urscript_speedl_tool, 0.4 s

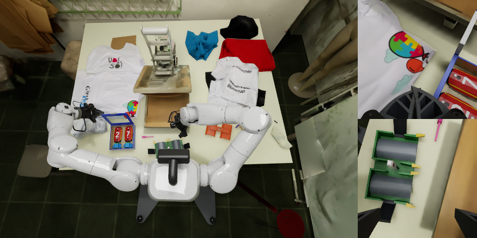R -14 1088 295, -29 95 -7, -28 -1 96, 77. L -531 1110 417, 47 82 32, 56 0 -83, 0. Camera 1343, -1 95 32, 100 1 0

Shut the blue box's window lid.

speedl(in_tool([0.000, 0.000, 0.000, 0.00, 0.00, 0.00]), a=5) # right
rq_move(34) # right
speedl(in_tool([-0.028, 0.047, -0.007, 0.00, 0.00, 0.00]), a=5) # left
rq_move(255) # left
